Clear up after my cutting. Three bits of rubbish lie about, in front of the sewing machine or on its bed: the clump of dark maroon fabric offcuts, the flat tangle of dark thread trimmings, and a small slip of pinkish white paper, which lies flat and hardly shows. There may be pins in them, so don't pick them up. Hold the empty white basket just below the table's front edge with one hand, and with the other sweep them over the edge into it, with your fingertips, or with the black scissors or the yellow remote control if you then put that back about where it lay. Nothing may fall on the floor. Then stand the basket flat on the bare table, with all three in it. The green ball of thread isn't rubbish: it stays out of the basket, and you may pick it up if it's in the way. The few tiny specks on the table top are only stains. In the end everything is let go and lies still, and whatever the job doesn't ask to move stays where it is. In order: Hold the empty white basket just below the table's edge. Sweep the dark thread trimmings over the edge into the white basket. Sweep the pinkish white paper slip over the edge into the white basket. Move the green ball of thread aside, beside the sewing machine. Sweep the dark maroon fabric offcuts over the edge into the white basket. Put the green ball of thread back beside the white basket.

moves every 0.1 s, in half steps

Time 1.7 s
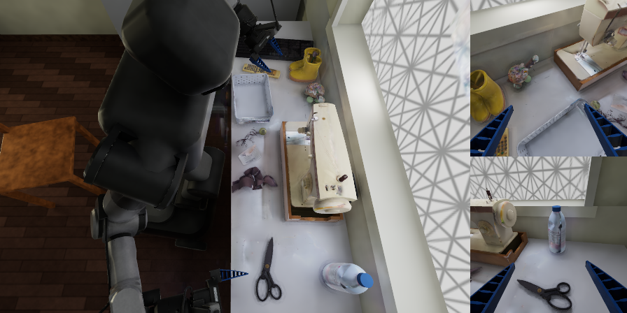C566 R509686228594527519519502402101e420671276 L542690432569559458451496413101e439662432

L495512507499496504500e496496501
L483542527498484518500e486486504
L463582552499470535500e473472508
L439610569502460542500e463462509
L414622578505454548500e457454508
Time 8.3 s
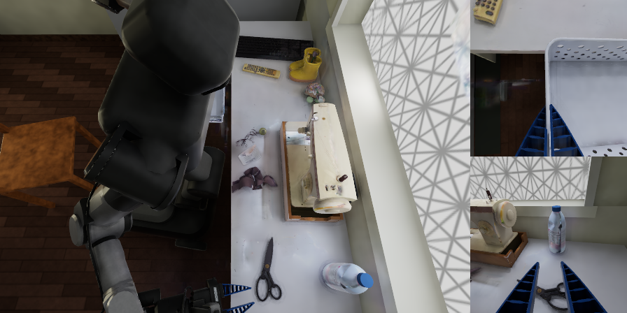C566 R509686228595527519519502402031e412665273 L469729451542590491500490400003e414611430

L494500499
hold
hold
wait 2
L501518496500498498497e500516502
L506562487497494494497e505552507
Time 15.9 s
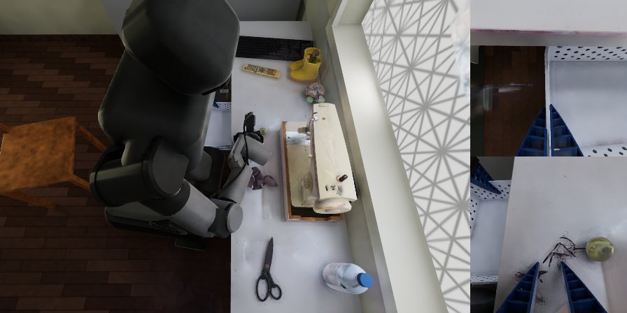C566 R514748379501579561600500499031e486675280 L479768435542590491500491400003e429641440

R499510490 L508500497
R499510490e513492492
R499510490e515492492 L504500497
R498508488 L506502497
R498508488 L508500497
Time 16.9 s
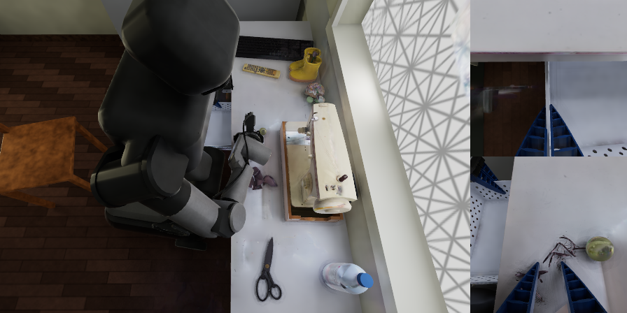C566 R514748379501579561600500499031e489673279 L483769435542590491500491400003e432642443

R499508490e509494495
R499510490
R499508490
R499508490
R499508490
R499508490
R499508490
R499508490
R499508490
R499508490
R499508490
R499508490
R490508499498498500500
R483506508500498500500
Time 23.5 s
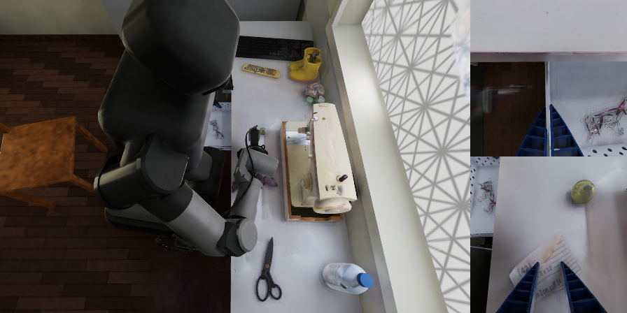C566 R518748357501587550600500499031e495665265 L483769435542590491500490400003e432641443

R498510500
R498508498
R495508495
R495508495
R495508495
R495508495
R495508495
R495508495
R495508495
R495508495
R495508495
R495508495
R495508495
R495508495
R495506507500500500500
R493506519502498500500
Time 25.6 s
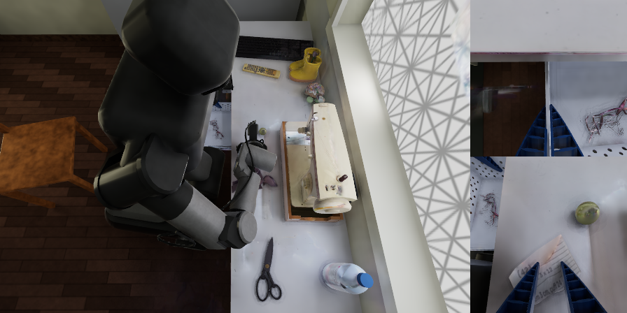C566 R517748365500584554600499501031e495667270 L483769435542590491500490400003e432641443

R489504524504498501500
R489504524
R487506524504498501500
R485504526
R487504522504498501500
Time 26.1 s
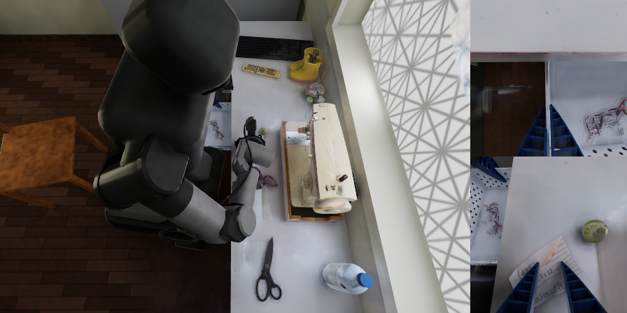C566 R515748372499582558600499502031e495668274 L483769435542590491500490400003e432641443

R485504522
R485506522504498501500
R483504527
R485504520502498502500
R483504521504498501500
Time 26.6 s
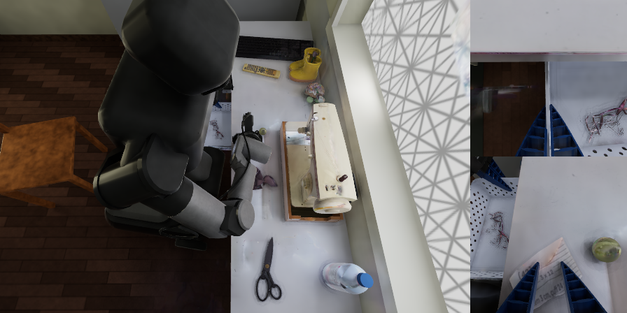C566 R512748379498579561600500504031e494670279 L483769435542590491500490400003e432641443

R483504523
R479504525504498501500
R481504521
R482506519504498499500
R481504521
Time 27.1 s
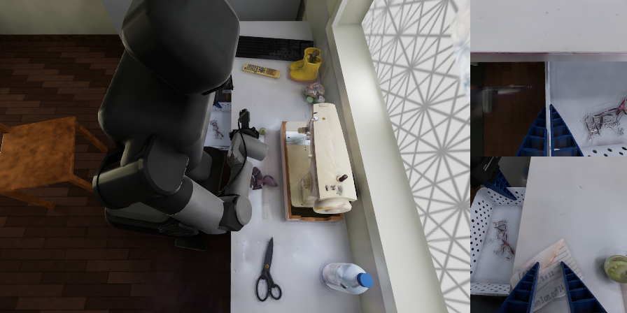C566 R509748385497577564600499505031e493671282 L483769435542590491500490400003e432641443

R479504521504498501500e502500514
R478504519e504498514
R482506517502498500500
R478504519504498499500
R474504520504498501500
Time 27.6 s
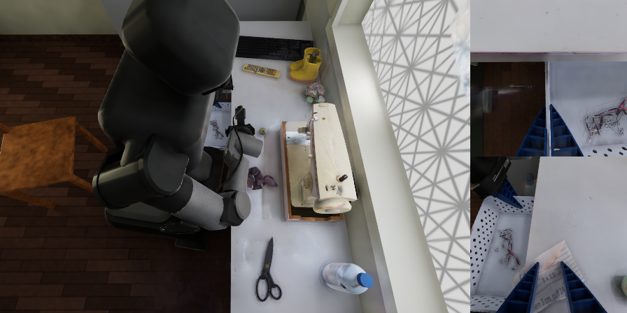C566 R504748391496574567600499506031e492672285 L483769435542590491500490400003e432641443

R478504517504498501500
R478504515506498501500
R474504514508498501500
R472504516508498501500
R474504514506500503500
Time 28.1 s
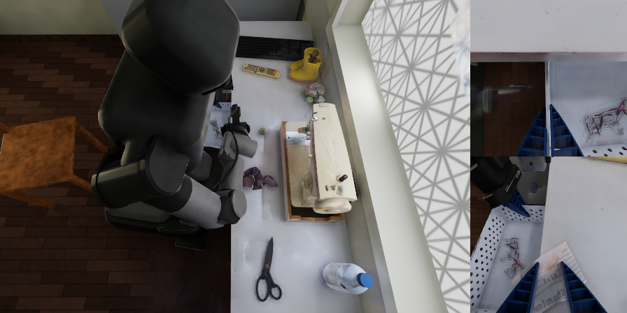C566 R499748395495569572600499508031e489674286 L483769435542590491500490400003e432641443

R473504510506500503500
R471504508
R469504508504500501500
R469504508504500501500
R471504506
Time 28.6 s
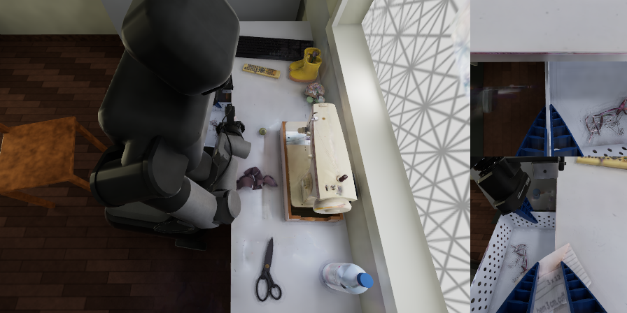C566 R494748398495566575600499507031e485676286 L483769435542590491500490400003e432641443

R472504502502500502500
R474504500
R478504499
R486504498
R491490495
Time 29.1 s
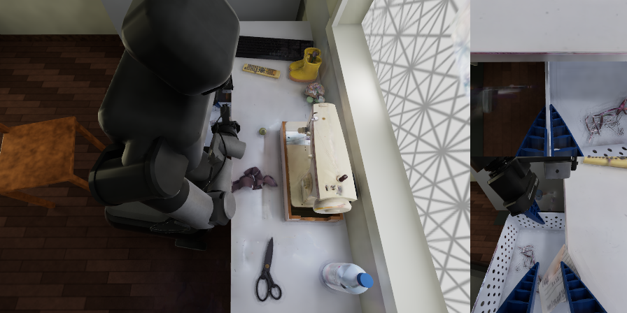C566 R489748398494565575600500507031e481677286 L483769435542590491500490400003e432641443

R495478493
R497470492
R497470492
R497472492
R499484496e507496489
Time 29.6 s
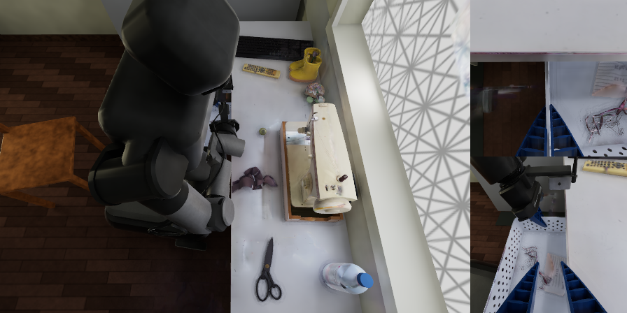C566 R488742396494565575600501507031e481677282 L483769435542590491500490400003e432641443

R500494498e509496495
hold
hold
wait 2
R558502482494508499500e525488494
R680490447482528500500e577460487
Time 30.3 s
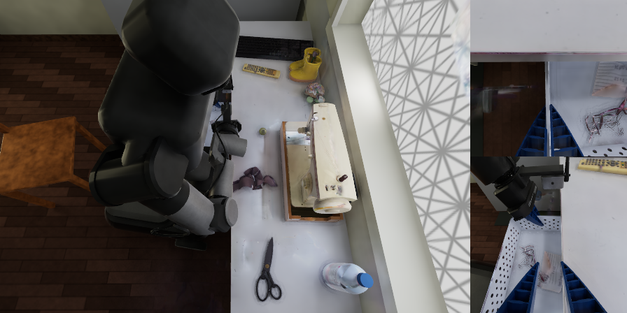C566 R495742394497568573600502502031e485675281 L483769435542590491500490400003e432641443

R778456423476546499500e613432484
R693456451487530494500e576450492
R618456476495516495500e546464496
R549482487496508501500e522482499
R533488491498506498500
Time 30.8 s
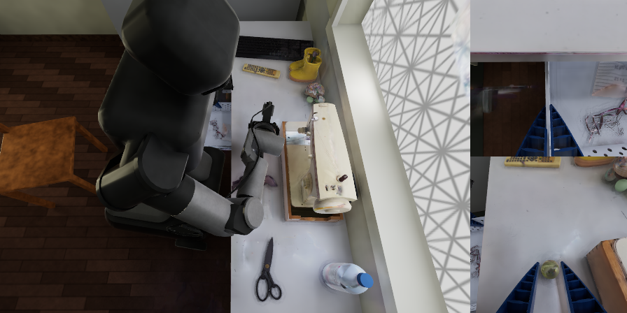C566 R531733384512574566598500482031e500666279 L483769435542590491500490400003e432641443

hold
hold
hold
R500512500500500500529
R500520502500500500529
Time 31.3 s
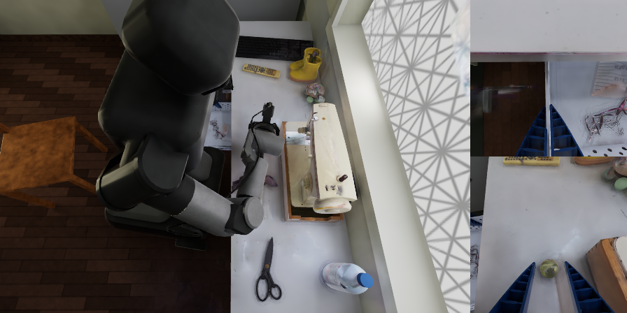C566 R532735384513574566598499482049e500666280 L483769435542590491500490400003e432641443

R498524502500500500518
R497522505
R497520505
R499516504
R499514504
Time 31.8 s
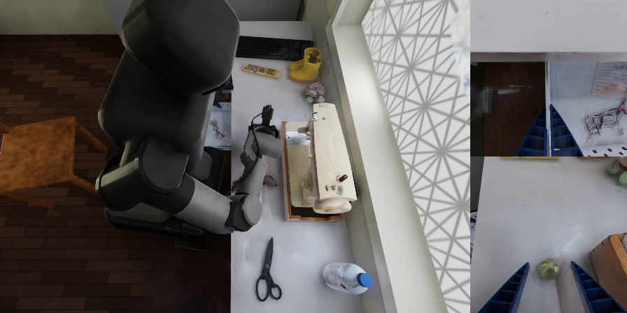C566 R532739384513574566598499482059e499667281 L483769435542590491500490400003e432641443

R498514502
R496514503e509494505
R498512502e509492505
R502510502
R500508502
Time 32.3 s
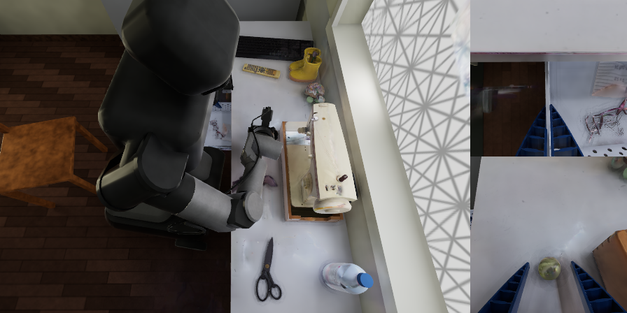C566 R532742385513574566598500482059e500666283 L483769435542590491500490400003e432641443

R498508502
R500510502
R498510502
R498510502
R498508502
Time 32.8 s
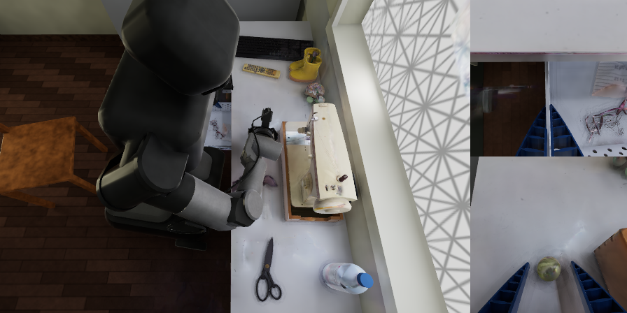C566 R532744385513574566598499482059e500666283 L483769435542590491500490400003e432641443

R498510502
R499510504
R498510502e507494507
R498508502e507494505
R500504500
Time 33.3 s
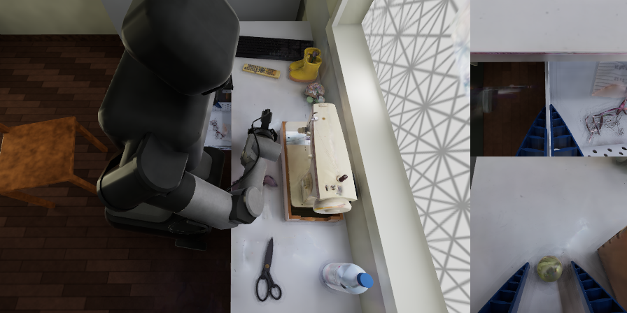C566 R532747385512574566598500482059e500666285 L483769435542590491500490400003e432641443

hold
hold
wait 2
R500500502500500500462
R500500502500500500462
R500500500500500500475
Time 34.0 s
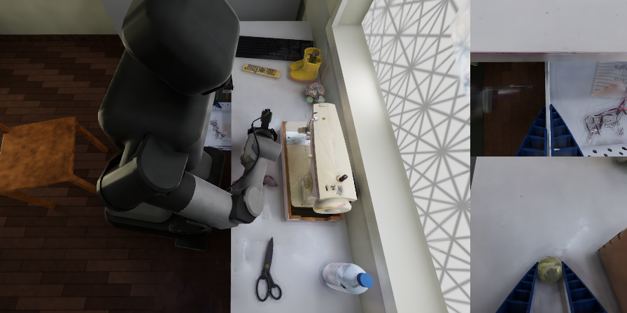C566 R531747385512574566598500482031e500666285 L483769435542590491500490400003e432641443

R500500500500500500492
R500500500500500500492
R500500500500500500492
R500488500
R500476500
R502474500
R504486499
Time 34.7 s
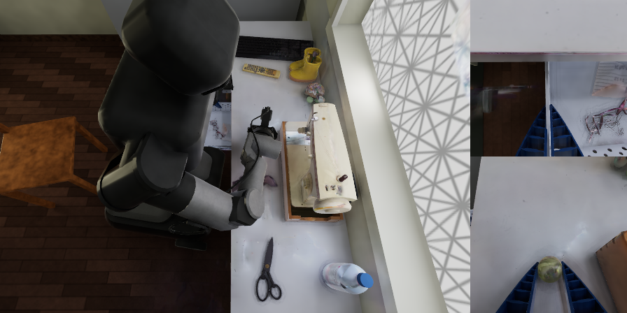C566 R531743386512574566598500482031e501665283 L483769435542590491500490400003e432641443

R502496500
hold
hold
R503498492500502502490e497502492
R504492471503504506490e488508471
R504482441505508509490e474514441
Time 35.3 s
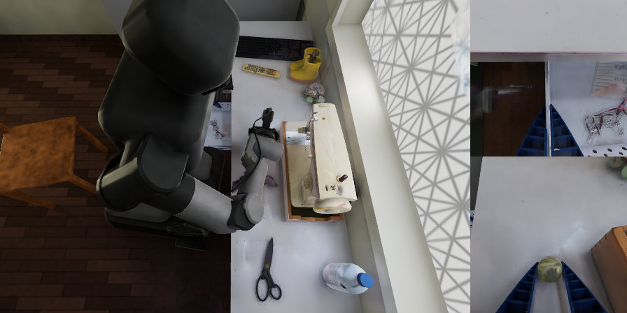C566 R532741382512574567598502481031e499666279 L483769435542590491500490400003e432641443

R508472410506512511490e456516417
R511464386506512511490e442514401
R508456366505508507490e429506393
R502450350504506501490e418496388
R491446346499502496490e413484393
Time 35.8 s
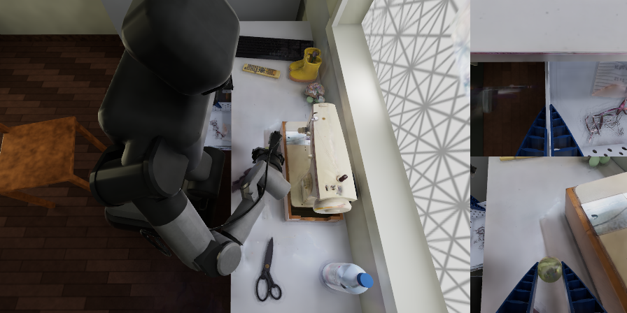C566 R533731350512572568597507476031e484667255 L483769435542590491500490400003e432641443

R480448353495496493490e416474407
R473452377493492491490e427470423
R473462405493492493490e442472443
R480476444495494495490e463480467
R491492477e484492486
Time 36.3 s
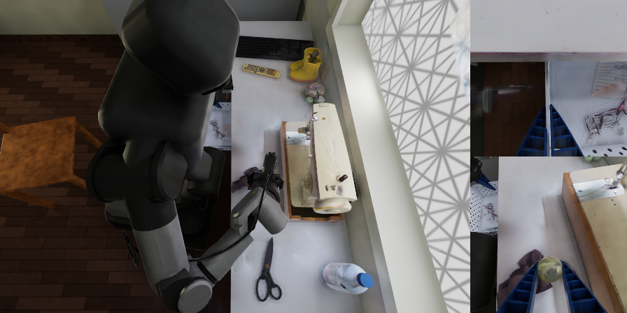C566 R528721327513574566598499482031e470661240 L483769435542590491500490400003e432641443

R495500495
hold
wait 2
R499504494e498500498
R503516481e496500499
R511532460498500502490e492502501
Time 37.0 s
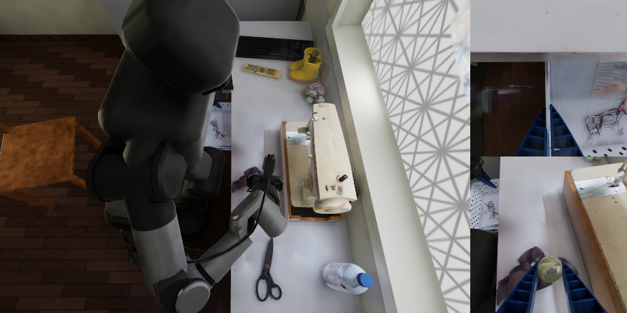C566 R528723324512574566599499483031e469661239 L483769435542590491500490400003e432641443

R514548442497500505490e490504501
R515554431e488504502
R512558424e486504502
R507558420e484506502
R503554421e486506502
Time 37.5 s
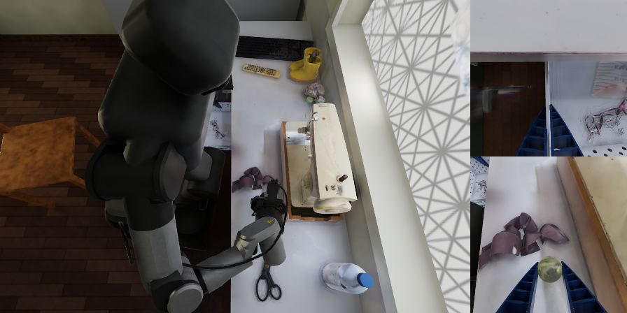C566 R531735308511575565599500484031e466662239 L483769435542590491500490400003e432641443

R500546427e486504502
R497538436502504500490e488504502
R495528452e488502502
R496518470e494502501
R498508488e498502500
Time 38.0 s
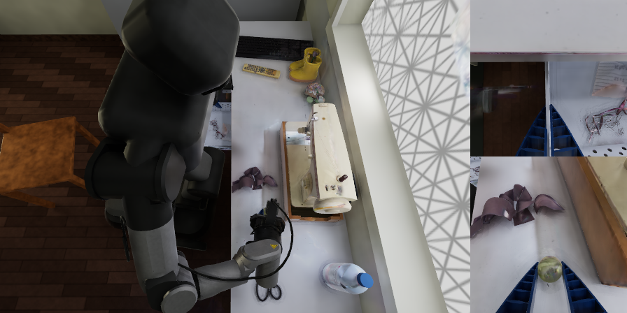C566 R531743294512575565598500482031e463662239 L483769435542590491500490400003e432641443

R500502498
hold
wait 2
R500504502
R500508502
R500508502
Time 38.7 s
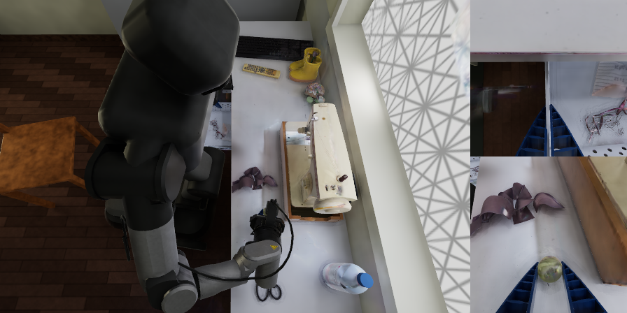C566 R531744294512575565598500482031e463663240 L483769435542590491500490400003e432641443

R500508500
R500508500
R500508502
R502508502
R502508502
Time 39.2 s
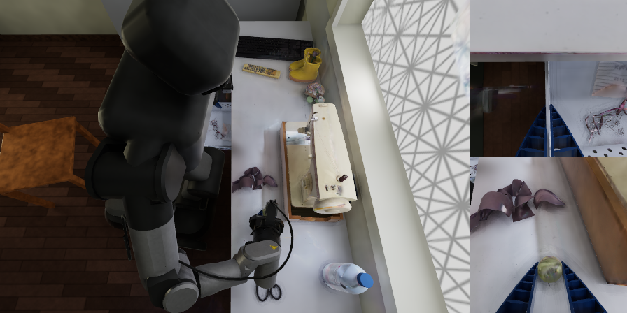C566 R530746294512575565598500482031e464664241 L483769435542590491500490400003e432641443

R502504502
hold
hold
hold
R502500500502502500540
R500500500502502500540
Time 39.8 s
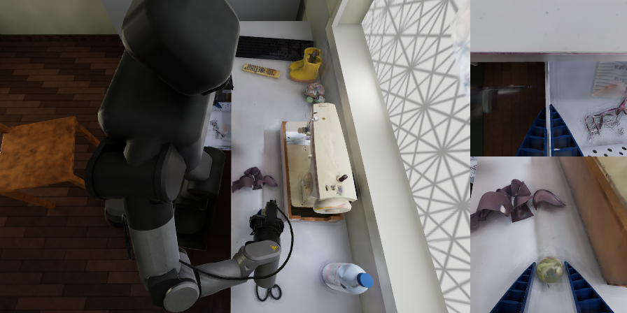C566 R531747294512574566598500482051e464664241 L483769435542590491500490400003e432641443

R500500500500500500539
R500500500500500500519
R500500500500500500507
hold
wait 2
R500488500
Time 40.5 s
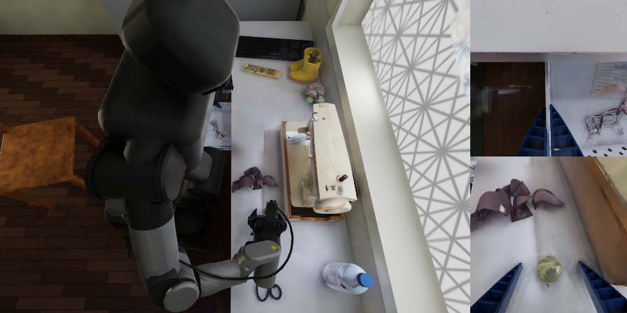C566 R531747294512574566598500482080e464664241 L483769435542590491500490400003e432641443

R500476500
R500470498
R497476496
R497478496
R498474498
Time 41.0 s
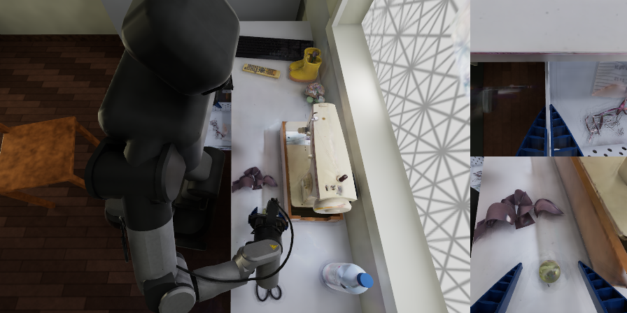C566 R531740294512574566598500481080e463661238 L483769435542590491500490400003e432641443

R500470498
R500476498
R499490496
hold
hold
